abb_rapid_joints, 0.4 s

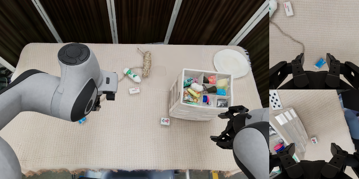R joints -5 -36 -7 -159 11 126 51, 351 -276 270, 11 21 -97, -92 39 -2, 78. L joints -2 -13 -9 -146 -1 133 30, 428 172 215, 0 2 -100, -100 -8 0, 50. Camera 234 18 853, 37 2 -93, 9 -100 2
T_ROB_R: MoveAbsJ [-4.9,-36.5,-6.5,-159.1,11.3,126.0,51.2], vmax, fine, tool0;
T_ROB_R: g_MoveTo 78.0;
T_ROB_L: MoveAbsJ [-1.9,-12.5,-9.1,-145.8,-1.2,133.0,30.4], vmax, fine, tool0;
T_ROB_L: g_MoveTo 50.1;

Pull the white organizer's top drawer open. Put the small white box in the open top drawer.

T_ROB_R: MoveAbsJ [-5.4,-32.6,-10.1,-161.7,17.8,132.7,52.8], vmax, fine, tool0;
T_ROB_L: MoveAbsJ [-2.7,0.3,-11.5,-137.8,0.3,136.9,22.7], vmax, fine, tool0;
T_ROB_L: g_MoveTo 50.0;
